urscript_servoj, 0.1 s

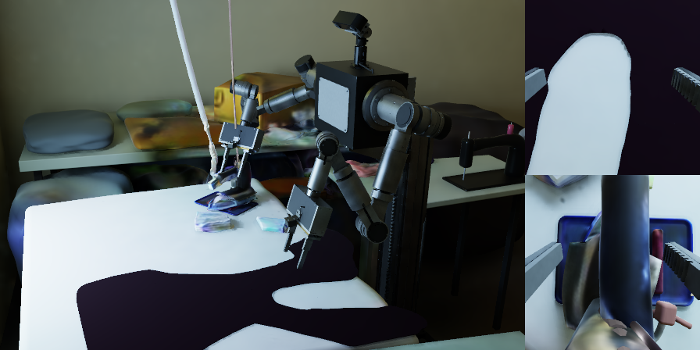R joints 147 -53 -123 -119 66 107 23, 364 -252 130, 39 26 -88, 56 -83 1, 72. L joints -109 -84 106 -134 -9 134 -22, 392 397 115, 29 -1 -96, -2 -100 0, 92. Camera 949 1673 850, -32 -88 -34, -94 34 0
servoj([2.5604, -0.9230, -2.1397, -2.0803, 1.1442, 1.8727, 0.4027]) # right
rq_move(56) # right
servoj([-1.9074, -1.4701, 1.8544, -2.3316, -0.1635, 2.3346, -0.3799]) # left
rq_move(0) # left

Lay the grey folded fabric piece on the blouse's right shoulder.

servoj([2.6005, -0.9407, -2.1213, -2.0750, 1.1720, 1.9192, 0.4178]) # right
rq_move(1) # right
